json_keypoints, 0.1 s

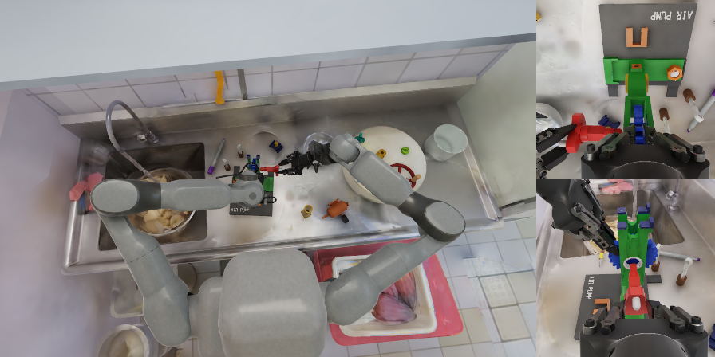R 488 -112 235, 10 70 -70, 99 -14 0, 32. L 473 -8 243, 49 -6 -87, 13 99 0, 12. Camera 75 -44 1285, 34 -2 -94, -10 -100 -2
{"right": {"points": [476.0, -196.8, 319.2, 462.0, -108.9, 234.7, 513.1, -116.1, 234.5]}, "left": {"points": [414.0, -0.6, 346.9, 475.1, 7.7, 242.8, 471.1, -23.9, 242.8]}}

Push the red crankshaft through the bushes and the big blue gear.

{"right": {"points": [477.2, -190.5, 318.1, 478.5, -104.6, 233.7, 498.8, -107.4, 233.6]}, "left": {"points": [413.8, -0.5, 346.7, 474.3, 1.7, 242.6, 471.7, -18.1, 242.6]}}
